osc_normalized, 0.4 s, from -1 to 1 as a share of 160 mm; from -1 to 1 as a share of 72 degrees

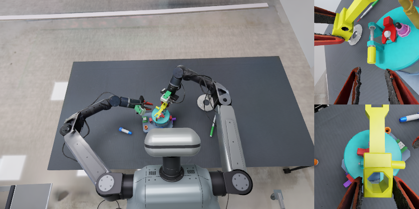R 443 0 227, -49 35 -80, 58 81 0, 28. L 446 93 202, 0 -87 -50, -57 41 -71, 27. Camera 23 44 1189, 40 1 -92, -3 -100 -2

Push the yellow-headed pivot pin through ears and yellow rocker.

[-0.003, 0.005, -0.011, 0.000, 0.000, 0.000, 1.00, 0.000, 0.000, 0.000, 0.000, 0.000, 0.000, 0.38]
